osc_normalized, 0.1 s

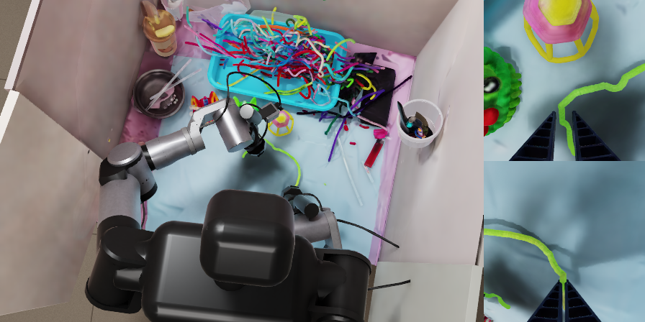R 195 -108 31, 28 16 -95, -96 6 -28, 5. L 363 -21 21, 8 -26 -96, -72 -68 12, 20. Camera 43 -17 1706, 15 2 -99, 10 -99 0

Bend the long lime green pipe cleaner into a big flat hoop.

[0.000, 0.000, 0.000, 0.000, 0.000, 0.000, 1.00, 0.002, -0.001, -0.017, 0.000, 0.004, 0.001, 0.59]
